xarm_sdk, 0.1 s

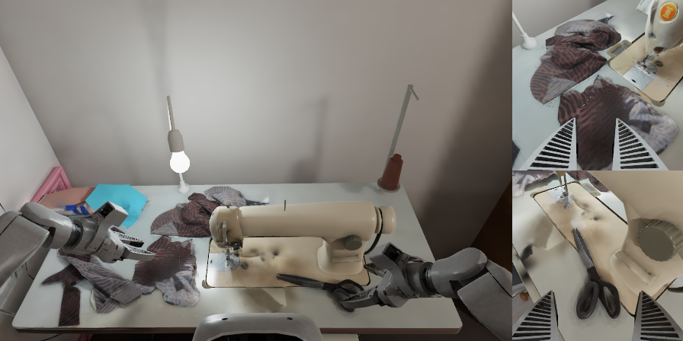R 367 -247 95, 42 41 -81, 78 -62 9, 111. L 474 326 108, 41 -40 -82, -70 -71 0, 50. Camera -132 -7 942, 75 2 -67, 0 -100 -2
right.set_servo_cartesian([367.3, -247.0, 94.5, 173.9, -35.8, 54.8])
right.set_gripper_position(789)
left.set_servo_cartesian([474.2, 326.3, 107.9, -179.9, -35.0, -44.9])
left.set_gripper_position(355)

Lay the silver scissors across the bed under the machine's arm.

right.set_servo_cartesian([372.4, -248.9, 89.3, 174.7, -32.0, 59.8])
right.set_gripper_position(774)
left.set_servo_cartesian([474.1, 326.4, 107.8, -179.8, -35.1, -44.8])
left.set_gripper_position(353)
